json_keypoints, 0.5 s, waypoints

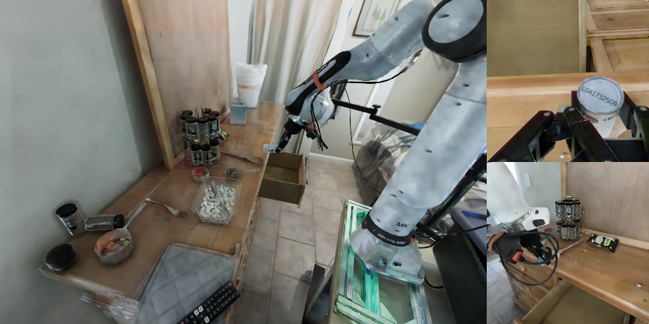R 459 -240 359, 34 5 -94, -19 98 -1, 41. Camera 238 599 817, 37 -75 -55, -88 -47 6
{"arm": {"points": [418.7, -246.1, 471.3, 464.9, -269.7, 358.8, 453.4, -209.5, 358.2]}}

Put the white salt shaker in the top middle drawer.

{"arm": {"points": [367.9, -302.4, 422.9, 412.9, -321.1, 310.9, 405.2, -276.4, 309.5]}}
